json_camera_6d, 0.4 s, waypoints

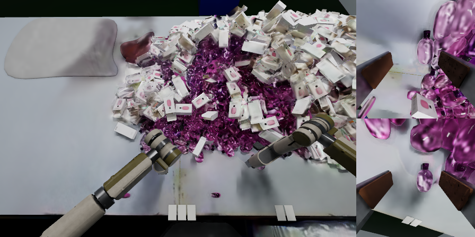R 345 180 705, 1 43 90, 87 -46 21, 80. L -67 182 708, 1 43 90, -16 -89 43, 81. Camera 773, -1 -43 -90
{"right": {"position": [0.345, 0.180, 0.705], "rotation": [-0.501, -0.779, 0.376, 0.865, -0.455, 0.210], "gripper": 0.080}, "left": {"position": [-0.067, 0.182, 0.708], "rotation": [-0.988, 0.143, -0.061, -0.156, -0.889, 0.431], "gripper": 0.081}}

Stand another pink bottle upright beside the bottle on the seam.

{"right": {"position": [0.340, 0.197, 0.724], "rotation": [-0.508, -0.777, 0.372, 0.861, -0.462, 0.213], "gripper": 0.080}, "left": {"position": [-0.066, 0.195, 0.728], "rotation": [-0.987, 0.145, -0.067, -0.160, -0.890, 0.427], "gripper": 0.080}}
